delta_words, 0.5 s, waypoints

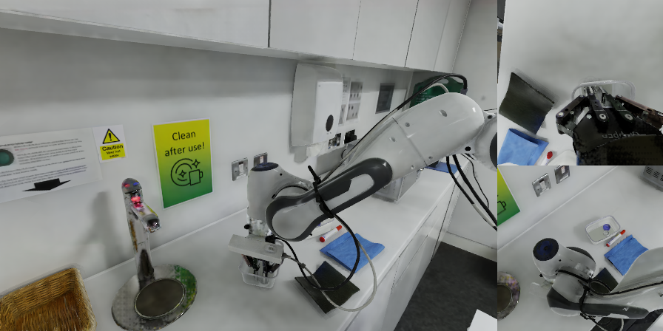R 42 535 557, 0 100 0, -93 1 36, 18. Camera 555, 0 33 94, 100 -1 0

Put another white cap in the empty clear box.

R left 3 up 15 tipaway 0 close 18
